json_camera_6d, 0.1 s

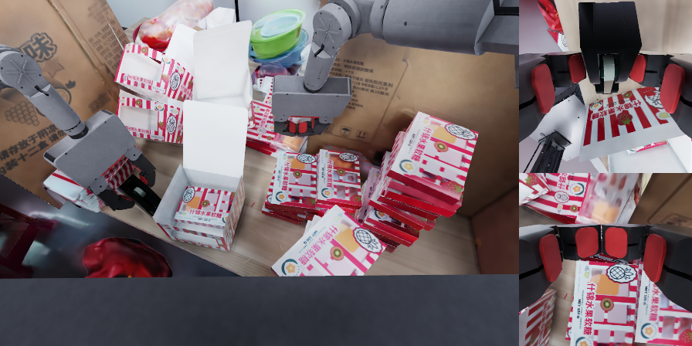R 125 -135 821, 4 20 98, 100 5 -5, 1. L -400 65 814, 7 55 83, 56 -71 42, 47. Base. Head 0 54. Camera 801, -1 -58 -82
{"right": {"position": [0.125, -0.135, 0.821], "rotation": [0.062, -0.978, 0.201, 0.997, 0.053, -0.047], "gripper": 0.001}, "left": {"position": [-0.400, 0.065, 0.814], "rotation": [-0.823, -0.436, 0.364, 0.563, -0.711, 0.421], "gripper": 0.047}, "base": [0.000, 0.000, 0.000], "head": [0.000, 0.949]}

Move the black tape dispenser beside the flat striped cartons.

{"right": {"position": [0.125, -0.135, 0.821], "rotation": [0.062, -0.978, 0.201, 0.997, 0.054, -0.048], "gripper": 0.000}, "left": {"position": [-0.399, 0.067, 0.818], "rotation": [-0.822, -0.438, 0.363, 0.564, -0.714, 0.416], "gripper": 0.036}, "base": [0.000, 0.000, 0.001], "head": [0.000, 0.947]}
